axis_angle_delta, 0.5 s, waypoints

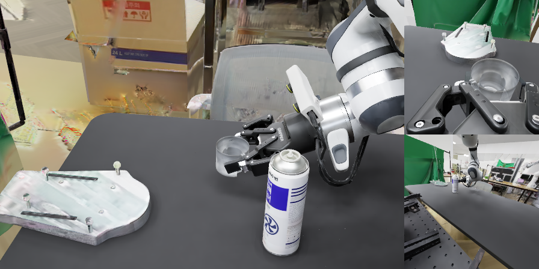R 601 337 89, -23 91 -36, 97 25 4, 58. Camera -153 218 617, 82 18 -54, 22 -98 0

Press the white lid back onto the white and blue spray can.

position: -0.8 -0.3 0.9; rotation: -0.04 0.96 0.27 1.9; gripper: 1.8
